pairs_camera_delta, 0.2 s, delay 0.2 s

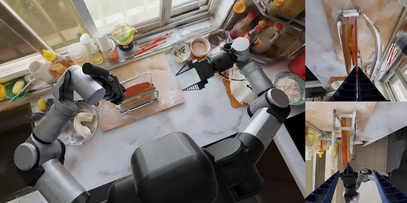R 130 -89 892, -86 42 29, 39 91 -16, 75. L -125 -49 849, 25 3 97, -39 -91 13, 4. Camera 1065, 0 -24 -97

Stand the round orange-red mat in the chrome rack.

R: position x=+0 y=+0 z=+0 grip=+1 | L: position x=+10 y=+0 z=+19 rotation rx=-0.1 ry=+0.0 rz=-0.1 grip=-4
